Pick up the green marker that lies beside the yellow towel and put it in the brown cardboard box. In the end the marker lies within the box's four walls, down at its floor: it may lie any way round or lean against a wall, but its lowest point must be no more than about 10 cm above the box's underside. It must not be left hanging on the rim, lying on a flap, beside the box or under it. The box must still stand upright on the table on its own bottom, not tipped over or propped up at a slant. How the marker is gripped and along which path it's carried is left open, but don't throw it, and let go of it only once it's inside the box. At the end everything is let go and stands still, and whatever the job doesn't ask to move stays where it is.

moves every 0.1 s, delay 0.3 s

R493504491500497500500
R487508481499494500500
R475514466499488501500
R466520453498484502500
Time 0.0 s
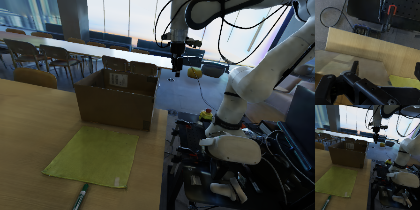C530 R531552424514599503510501401088e631458380

R457525442498480502500
R453529436497478502500
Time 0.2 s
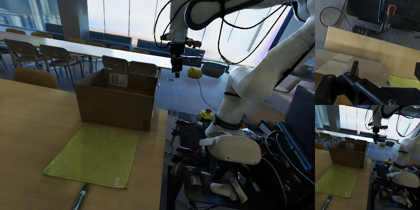C530 R530553422514599503513501401088e630458380

R450531433497476502500
R449532432497476501500
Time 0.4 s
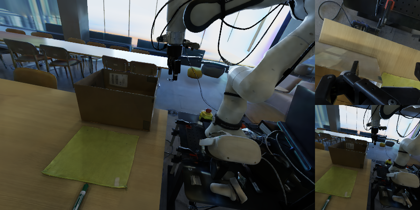C530 R525555415513599504520501402088e628457382

R449532433497476501500
R447531433497476501500
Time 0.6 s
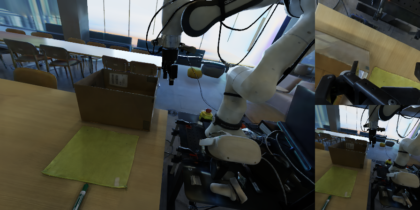C530 R519559405512599504531501405088e624456383

R445530433497475501500
R443531433496475501500
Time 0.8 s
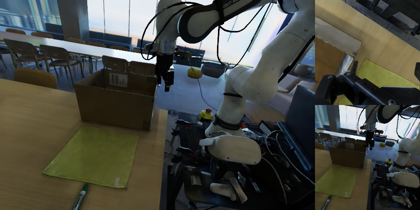C530 R513564395510599505542500409088e617454384

R443532432496475501500
R442533432496476500500
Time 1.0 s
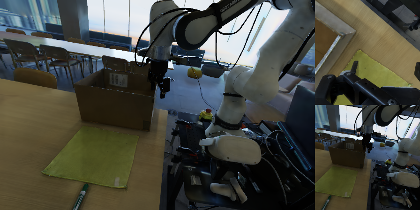C530 R508567387509599505550500414088e612453384

R442534432497476500500
R442535431497476500500
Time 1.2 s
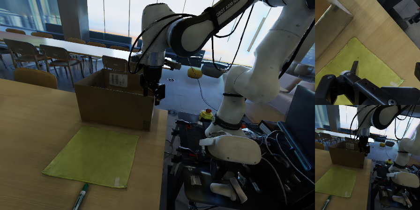C530 R499573375507600505563500423088e601453382

R441537431496476501500
R442538431496476501500
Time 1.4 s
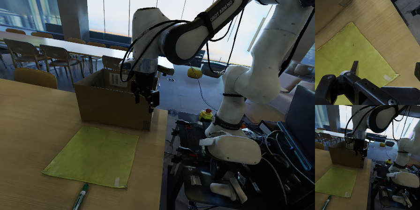C530 R493577365506600505572500431088e592454380

R442540431496475501500
R442541431497475501500
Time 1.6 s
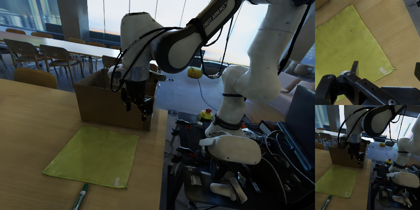C530 R487581358505600505578499438088e584455378

R442543432497475501500
R441544433498475501500
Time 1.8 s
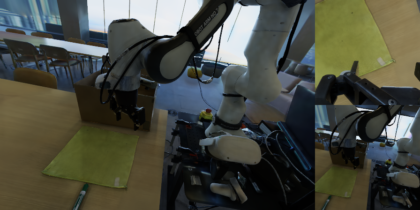C530 R479587346503600504587499450088e573459374

R441547434498475501500
R441549435498475502500
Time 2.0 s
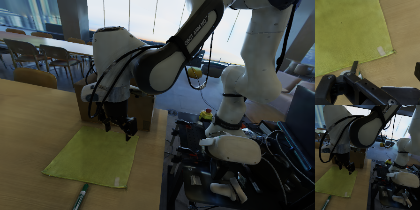C530 R472593336503600503592499461088e564463370

R445549441498481502500
R450548446499487501500
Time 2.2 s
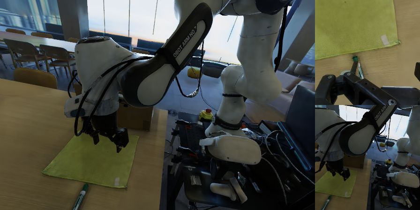C530 R466598326502600502596498473088e556469366

R458541457499492501500
R465535465500495501500
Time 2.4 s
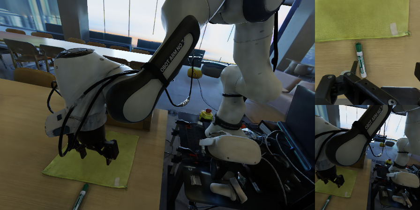C530 R461603319502600501598499481088e550474364

R475523479500497500500
R483512489
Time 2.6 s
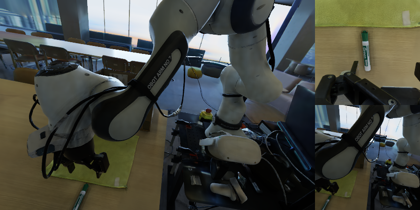C530 R454611309501600500599499490088e542484359

R489504496
R493499499
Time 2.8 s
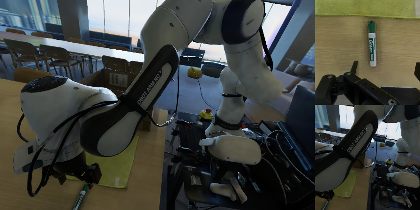C530 R450617304500600499600500491088e538490357

R495498500
R497499500
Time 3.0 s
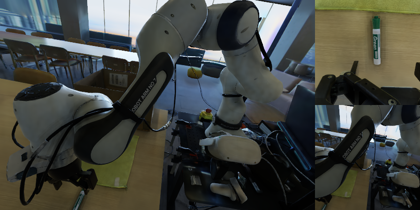C530 R448619303500600499600500492088e537493356

R498501500
R499502499
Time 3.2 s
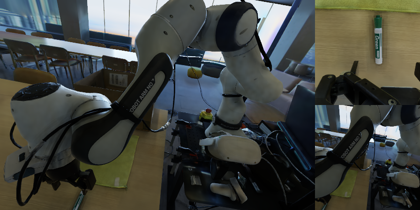C530 R447619302499600499600500491088e536494355

R500503499
R500502499
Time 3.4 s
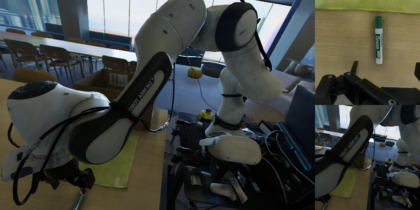C530 R446618303500600499600500492088e536494355

hold
hold
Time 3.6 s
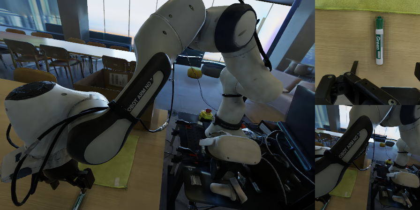C530 R446618303500600500600500493088e536495355

hold
hold
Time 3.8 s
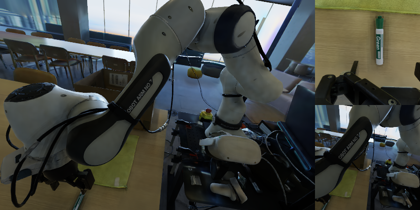C530 R446619303500600500600500493088e536495355

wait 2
R502513504500498500487
R502528508500497500487
R502528508500497500489
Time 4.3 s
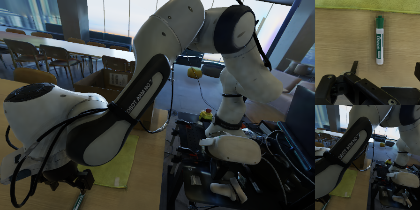C530 R446619302500600500600500493088e536495355

R500537509500497501484
R496542508499496502485
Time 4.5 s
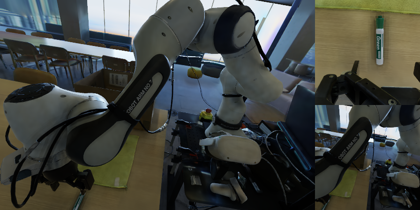C530 R446620303501600500600499494081e535496355

R494541507499496503486
R493543506498497503491
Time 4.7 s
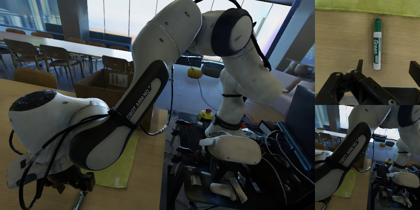C530 R448624304502600501600498496074e535498355

R492543504498498503494
R491536502498499503494
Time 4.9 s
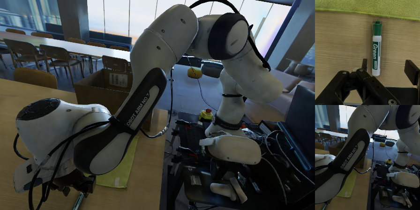C530 R449630305503600502600497498061e533500355

R490530500498500503500
R490518499498500503460
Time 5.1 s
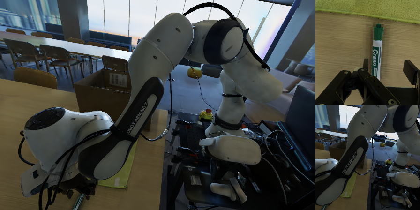C530 R449634306503600502600497499059e532503354

R490509499498500503460
R490504500498500503460
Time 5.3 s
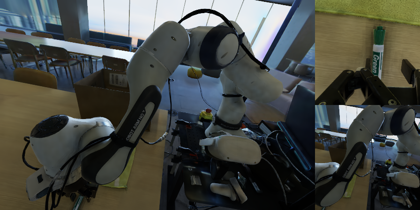C530 R449640306503600502600497500053e531506354

R491501500499500503460
R492502500499500503470
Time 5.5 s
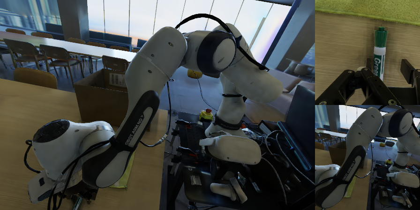C530 R449644306503600501600497500046e530509354

R494503501499500503480
R495503501499500502483
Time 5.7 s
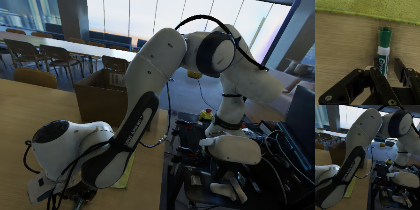C530 R449644306503600501600497500030e530510354

R497503501499500502483
R499503501499500501483
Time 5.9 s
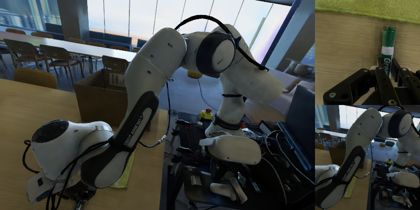C530 R448644306502600501600498500017e530510354

R500503501
R502503501
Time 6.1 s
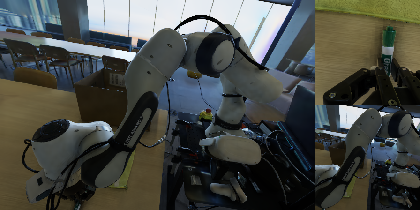C530 R447644306501600501600499500017e530510354

R503503501
R503503501
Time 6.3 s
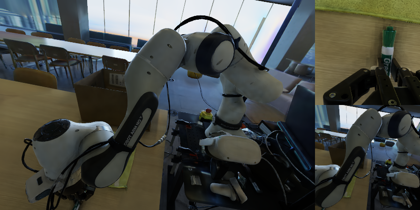C530 R446644306500600500600500500017e530510354

R503493501
R503484502
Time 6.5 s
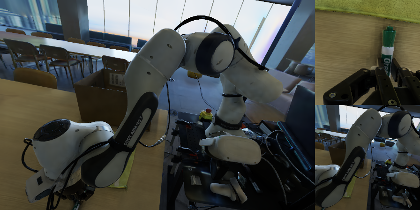C530 R446644306500600500600500500017e530510354

R503463506
R504442510
R506429516
R510424520
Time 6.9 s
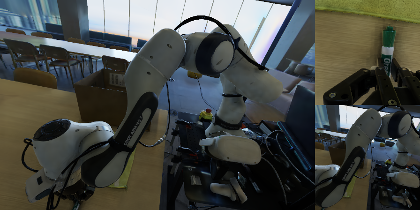C530 R446644306500600500600500500017e530510354

R515441517501500497490
R518460512501500496490
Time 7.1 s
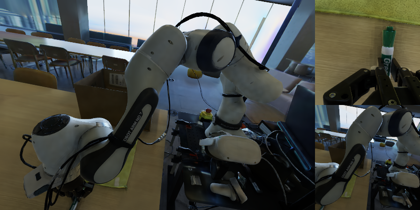C530 R444639307498600499600502500017e530507355

R519476505501500495490
R518485501501500495490
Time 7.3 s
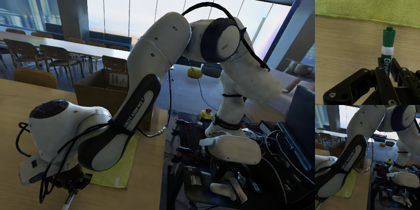C530 R442630310496600499600504500017e532501357

R516487500500501496490
R513486500500501496490
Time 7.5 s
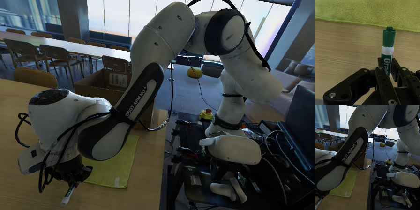C530 R442626311496600499600504500017e533497359

R510486500500501497490
R507487501
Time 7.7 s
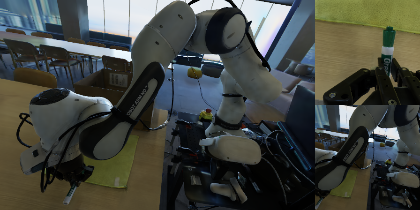C530 R444626312497600500600503501017e534496359

R504492501
R502498501
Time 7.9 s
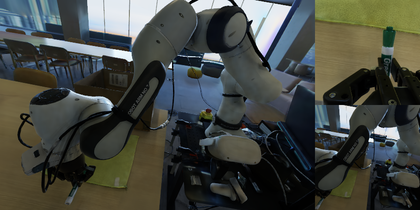C530 R446625312499600500600501500017e534495359

R501502500
R499504500
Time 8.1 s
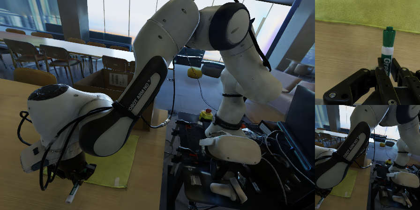C530 R446623312500600500600500500017e535494359

R498503499
R497502498
